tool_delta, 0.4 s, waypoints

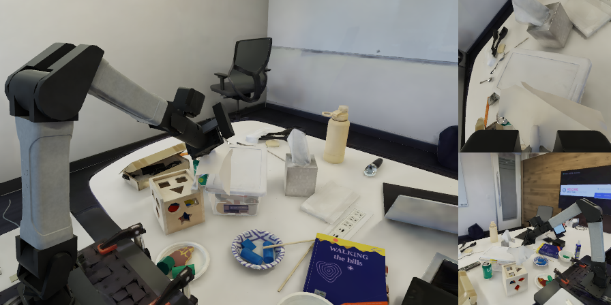R -81 388 777, 44 61 65, 28 60 -75, 7. Camera 656, -1 45 90, 100 2 0

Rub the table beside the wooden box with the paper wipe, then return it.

R497493511477516460493
